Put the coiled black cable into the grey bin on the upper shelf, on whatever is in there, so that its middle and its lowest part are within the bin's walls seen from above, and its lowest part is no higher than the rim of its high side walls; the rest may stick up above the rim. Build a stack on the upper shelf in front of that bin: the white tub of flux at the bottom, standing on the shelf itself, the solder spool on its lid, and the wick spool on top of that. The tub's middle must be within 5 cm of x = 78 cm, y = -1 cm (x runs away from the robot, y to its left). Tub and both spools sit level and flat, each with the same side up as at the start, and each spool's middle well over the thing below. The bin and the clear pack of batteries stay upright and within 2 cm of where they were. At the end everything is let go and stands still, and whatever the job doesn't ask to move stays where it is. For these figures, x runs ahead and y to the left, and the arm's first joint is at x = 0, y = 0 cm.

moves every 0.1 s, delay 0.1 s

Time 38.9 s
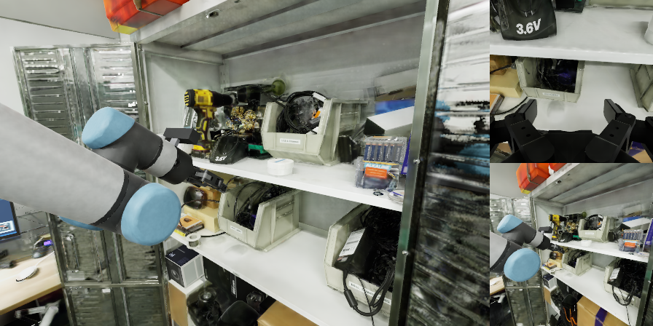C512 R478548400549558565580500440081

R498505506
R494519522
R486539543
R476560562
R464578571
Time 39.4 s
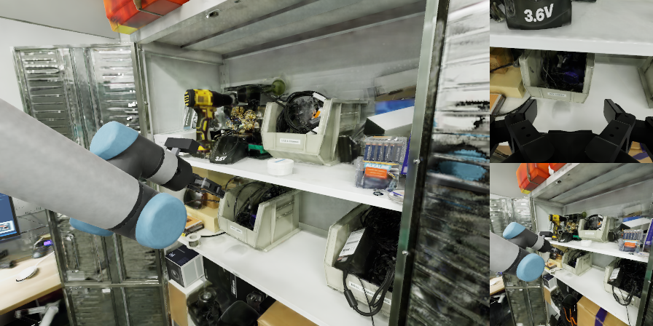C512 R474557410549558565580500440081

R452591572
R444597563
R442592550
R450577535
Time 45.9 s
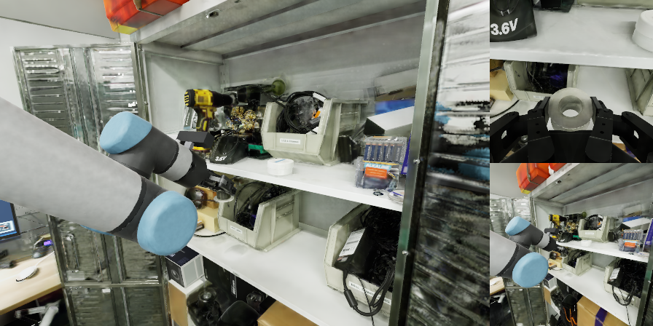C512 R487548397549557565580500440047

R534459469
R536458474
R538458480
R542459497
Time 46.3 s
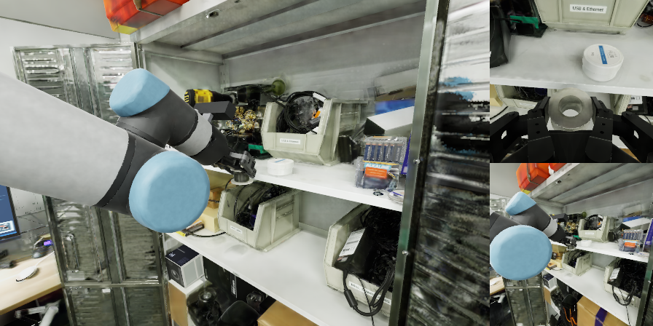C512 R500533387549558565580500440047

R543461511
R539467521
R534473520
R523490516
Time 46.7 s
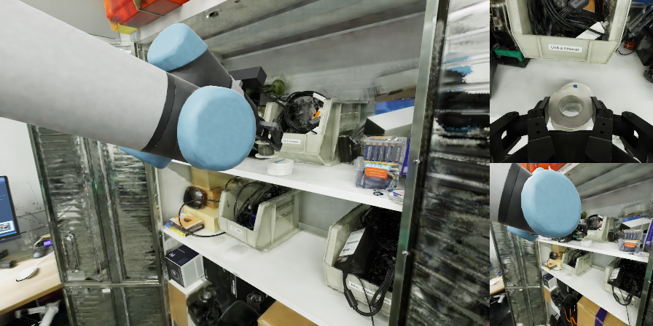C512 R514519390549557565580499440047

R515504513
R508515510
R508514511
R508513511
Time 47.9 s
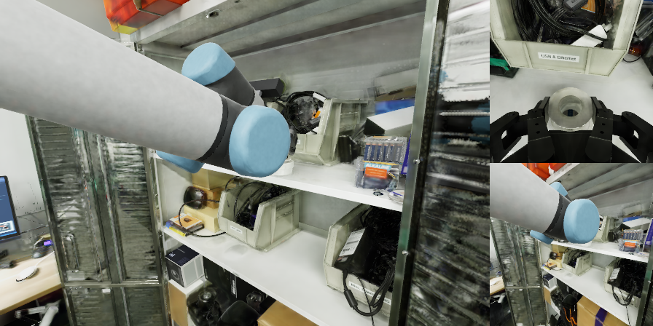C512 R522525398549557566580499440047

R501504501500500501521
R501504501500500501521
R500503501500500501521
R500501500500500500515
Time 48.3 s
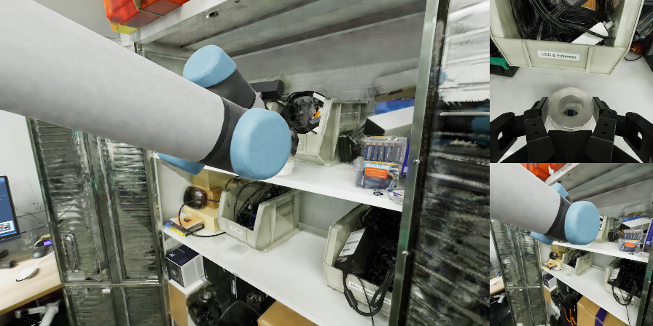C512 R522526399549557566580500440059

R495494493
R489488486
R481476472500503500500
R477469463501506499500
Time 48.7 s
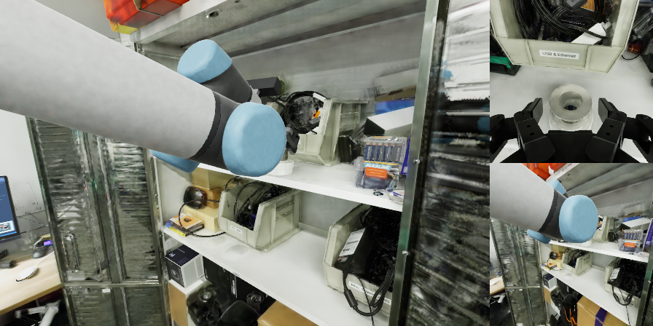C512 R520523395549558565580500440068

R481466457502513498494
R486469458502518497494
R490471460502521497490
R489471460502521496500
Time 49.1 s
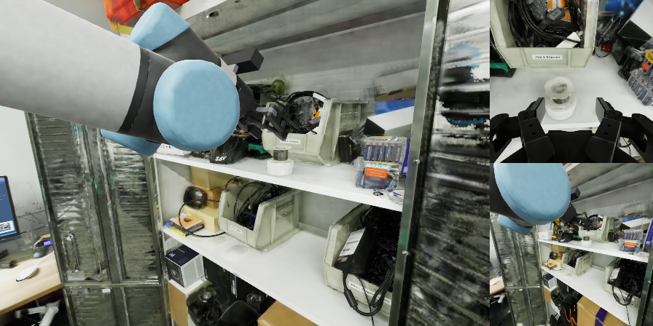C512 R514512381561555557569499427062

R489471460503521496491
R489471460503521496495
R489472462503520497491
R489474463502519497500
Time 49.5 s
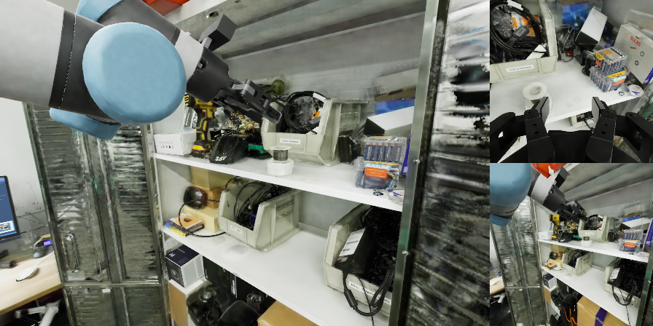C512 R510502367577550540547499412053

R491480471502515498494
R493485478501511498500
R496492489501505499500
R497495495
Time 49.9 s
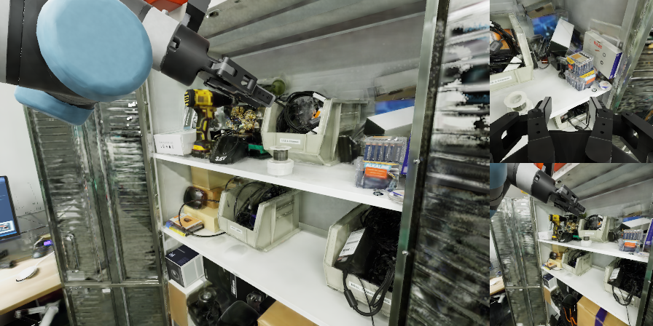C512 R508496357584547527530500405047

R499498500
R499499500
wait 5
R504501500500501499500
R517504502500503497500
R536509504500506494500
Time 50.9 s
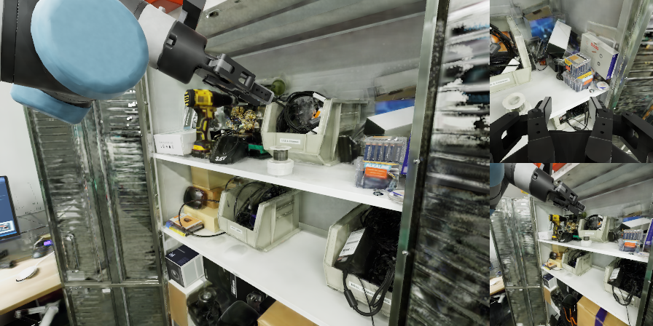C512 R508495356585546526529500404047

R554516505500510491500
R565524502500512488500
R570533498501514487500
R571542492501515487500
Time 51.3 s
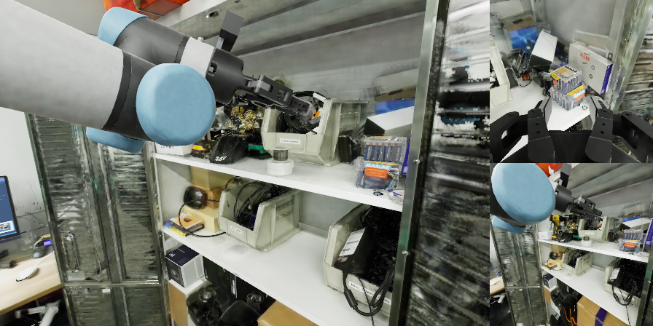C512 R527501358592536515517498401047

R566549487501517487500
R558553481500516488500
R548554478501515489500
R537551477501513491500
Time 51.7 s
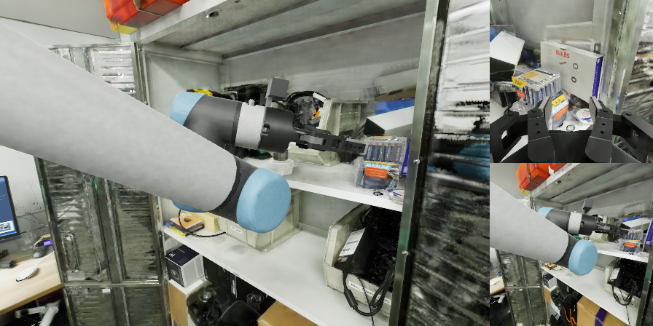C512 R549518353598520497497498400047

R526543481501511493500
R515528486500507496500
R508514493500503499500
R503505498
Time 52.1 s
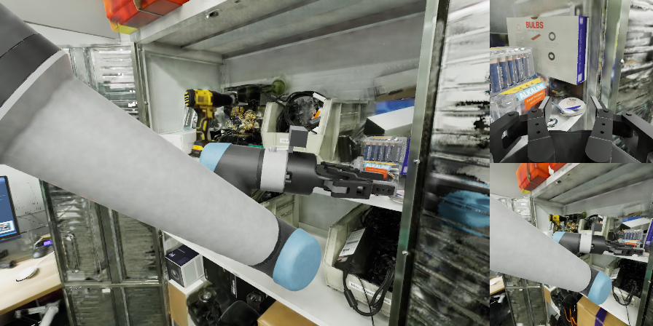C512 R558531347598512485485500401047

R502502500
R501501499
R501502499
R501501499
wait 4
R501501500
R502502500
R503502500
R503502500
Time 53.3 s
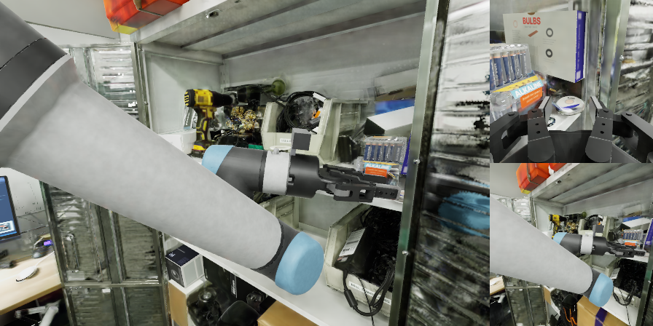C512 R559532346598512485484500401047

R503502500
R502502501
R502502501
R502502500
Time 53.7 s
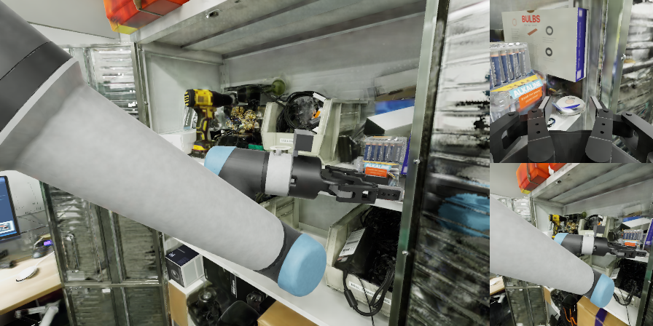C512 R560533346598512485484500401047

R503502500
R503502500
R503502501
R502503500
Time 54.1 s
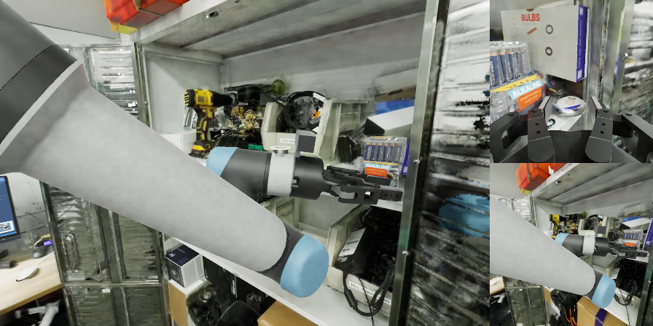C512 R560533346598512485484500401047

R502503500
R502503500
R503503500
R502502500
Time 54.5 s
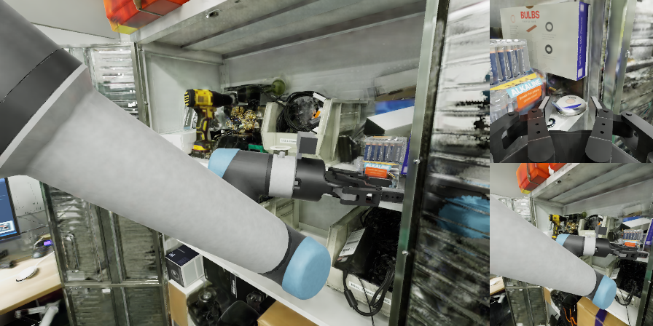C512 R561534346598512485484500401047

R502501500
R502501500
R503501500
R503502500
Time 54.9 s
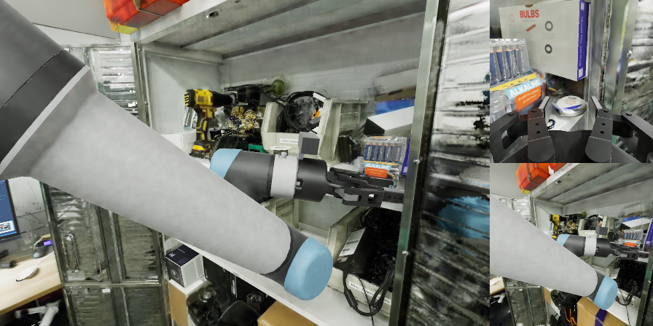C512 R562534346598512485484500401047

R503502500
R503502500
R503501500
R503501500
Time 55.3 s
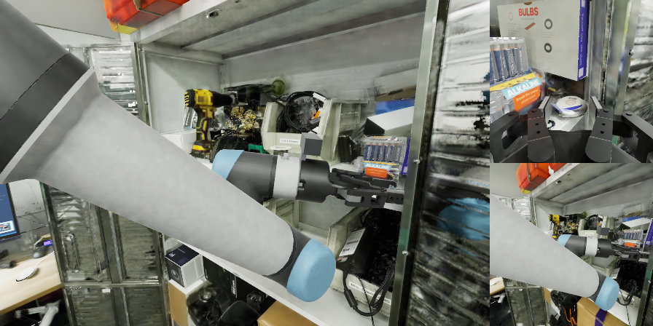C512 R563535346598512485484500401047

R502502500
R501502500
hold
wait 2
R500500500500500500460
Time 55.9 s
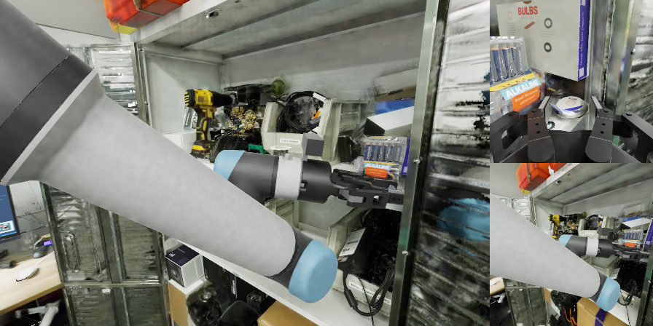C512 R563535346598512485484500401047

R500500500500500500460
R500500500500500500460
R500500500500500500462
R500500500500500500462
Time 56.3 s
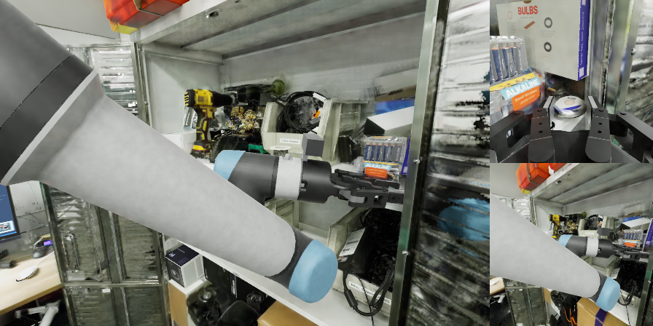C512 R563535346598512485484500401038

R500500500500500500462
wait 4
R494495501
R489489502
R477480503
R469474503
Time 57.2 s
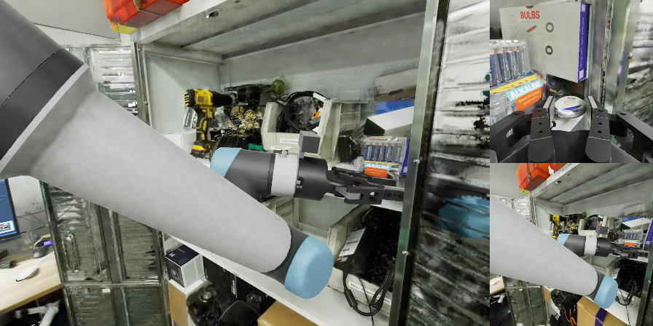C512 R561533346598513485484500401038

R461466499
R459462495
R466466494
R474474496
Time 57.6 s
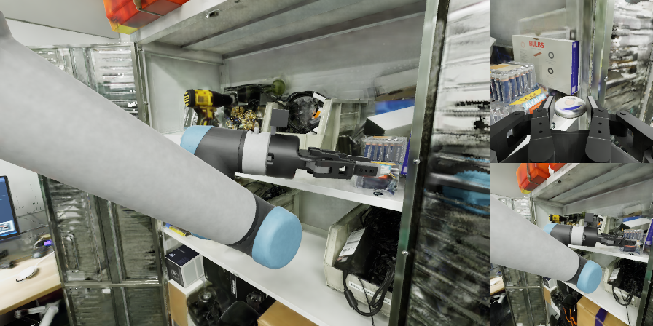C512 R549522346598513485485500401038

R487486498
R493493499
R498497499
R498498499
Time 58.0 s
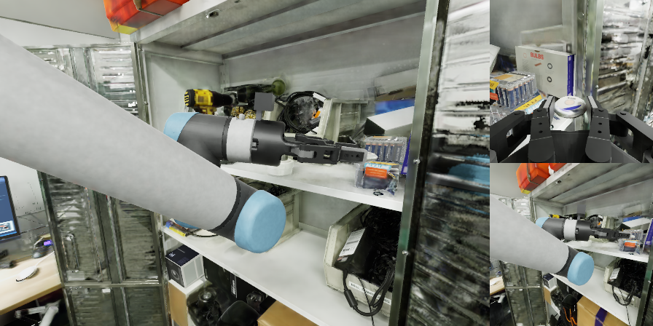C512 R544517345598512485485500401038

R498498500
hold
hold
hold
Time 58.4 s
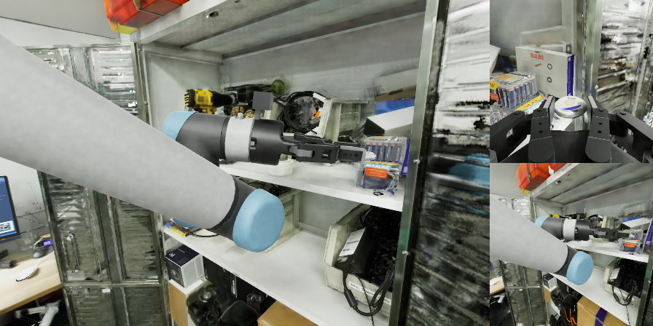C512 R544517345598512485484500401038

hold
R490499533500494500490
R461496605500482500490
R463497598500483500490
R439498625499478500490
R442500601499482500490
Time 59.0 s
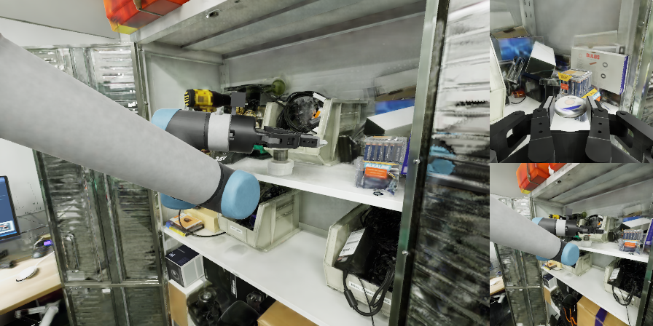C512 R532515373599512502502501400038

R450500585499485500490
R485503524500496500490
R500504501
R500503501
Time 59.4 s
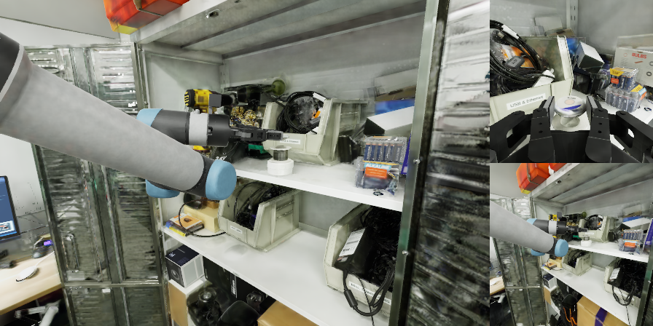C512 R519515396598512516516500401038

R501503501
R501503501
R500502501
hold
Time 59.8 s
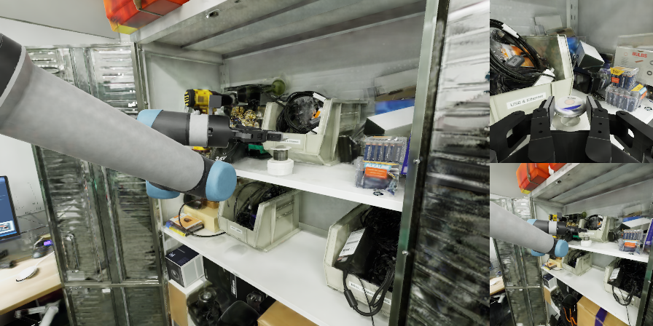C512 R519515396598512516516500401038

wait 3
R500504500
R500507500
R500509500
R500508500
R500506500
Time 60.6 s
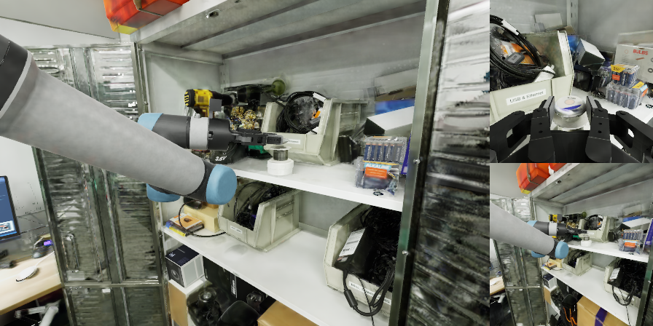C512 R519517397598512516516500401038

R500505500
R500504500
R500503500
R500502500500500500523
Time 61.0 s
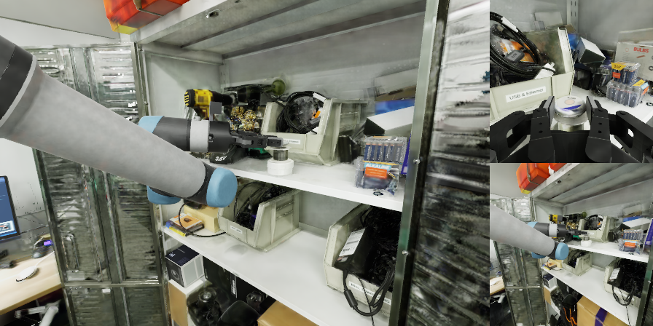C512 R519519397598512516516500401038

R500501499500500500523
R500501499500500500523
R500500500499500500517
R492493499
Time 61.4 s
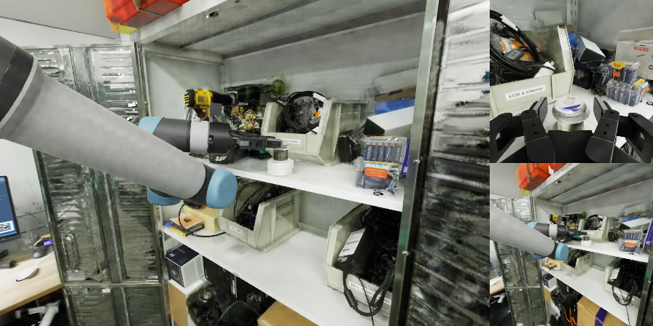C512 R519519397598512516516500401059

R485488497
R476482496
R473478495
R465472494
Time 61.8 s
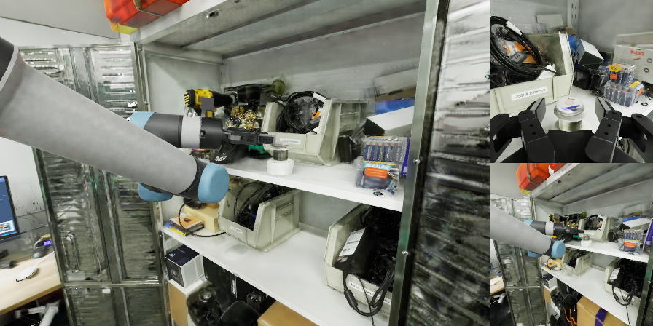C512 R513515396598512516516499401061

R459468493
R457466493
R459467493
R468474494
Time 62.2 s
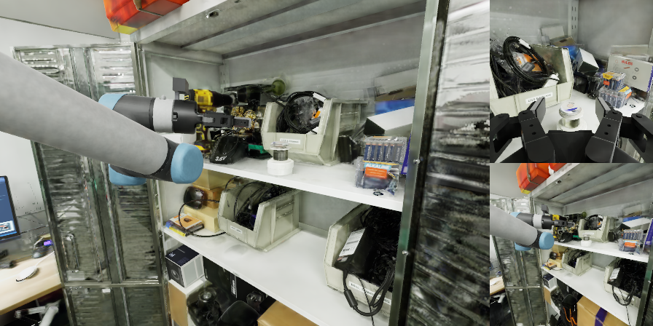C512 R499505394598512516516499401061

R476481495
R488489497
R495494498
R499497498
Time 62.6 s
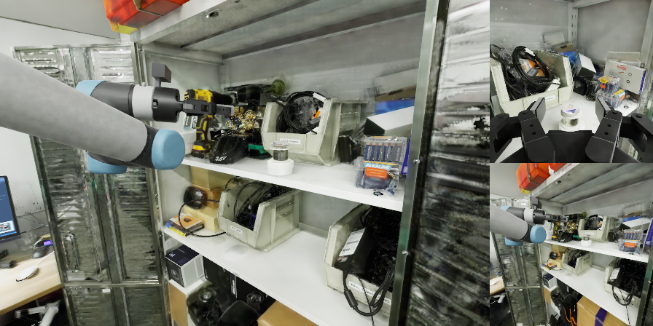C512 R492500393598512516516499401061

R499497498
R499497499
R499497499
R499498499
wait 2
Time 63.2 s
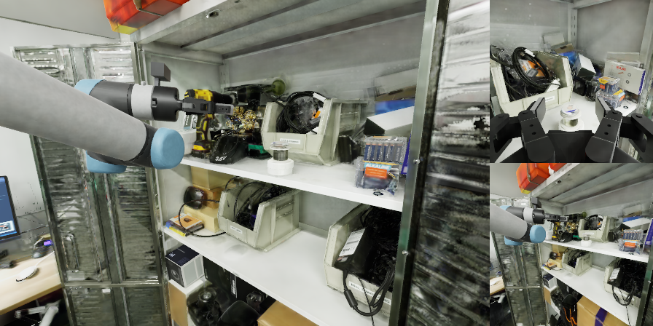C512 R492499392598512516516499401061

hold
hold
hold
hold
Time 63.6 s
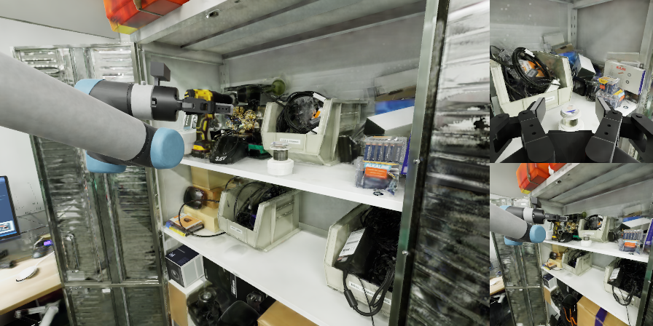C512 R492499392598512516516499401061

hold
hold
hold
hold
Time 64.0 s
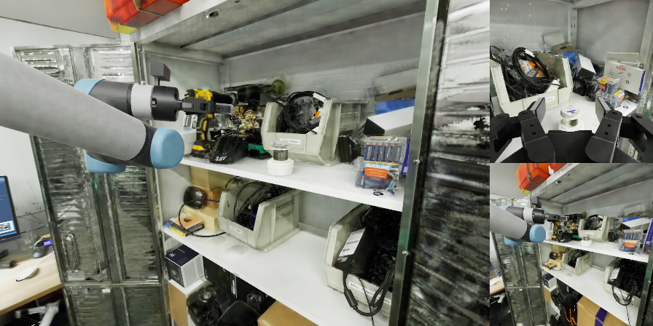C512 R492499392598512516516499401061

hold
hold
hold
hold
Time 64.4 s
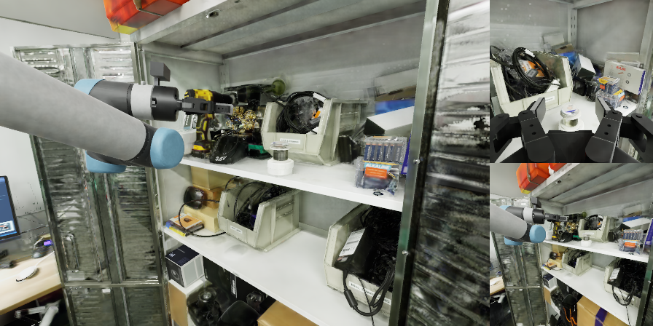C512 R492499392598512516516499401061

done
